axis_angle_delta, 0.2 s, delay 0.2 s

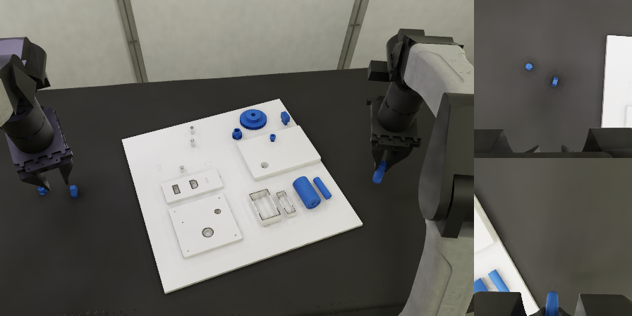R 356 -347 94, 22 -6 -97, -29 -96 -1, 13. L 376 220 142, 34 9 -94, 26 -96 0, 26. Camera -121 -5 711, 66 -10 -75, -16 -99 -1

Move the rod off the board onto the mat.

right position: -2.1 -3.4 -3.2; rotation: -0.09 -0.17 -0.98 4.9; gripper: 0.0
left position: 0.0 0.0 0.0; rotation: -0.19 -0.04 -0.98 0.1; gripper: 2.6
